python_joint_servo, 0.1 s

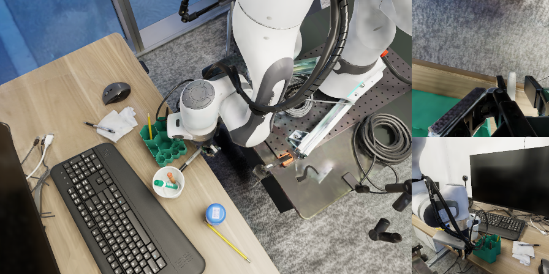R joints -1 35 -2 -135 1 170 -22, 479 -23 21, -1 0 -100, -32 95 0, 30. Camera 607 241 863, -17 -32 -93, -88 48 0
arm.servo_j([-0.017, 0.615, -0.033, -2.364, 0.022, 2.969, -0.391])
arm.gripper.move(0.030)

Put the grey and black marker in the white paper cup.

arm.servo_j([-0.017, 0.613, -0.031, -2.366, 0.023, 2.976, -0.389])
